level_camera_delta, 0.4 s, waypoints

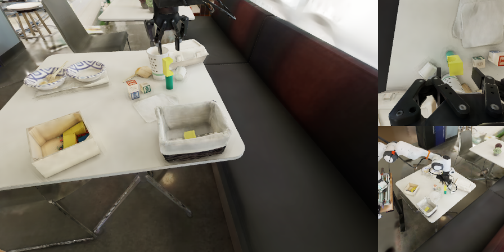R -63 252 638, 2 100 0, -89 1 -46, 60. Camera 408, 2 69 72, 100 -2 0

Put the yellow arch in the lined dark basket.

R497545507501485501499
